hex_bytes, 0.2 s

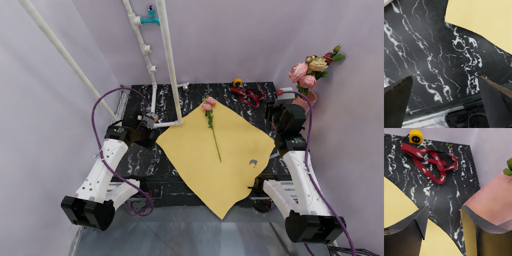R 367 572 445, 15 20 97, 97 -24 -10, 43. L -254 692 339, 7 87 48, 89 16 -43, 86. Camera 852, -2 86 51, 100 2 0

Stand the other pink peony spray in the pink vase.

7C06DA80F83E7017EA809800800800800800800000
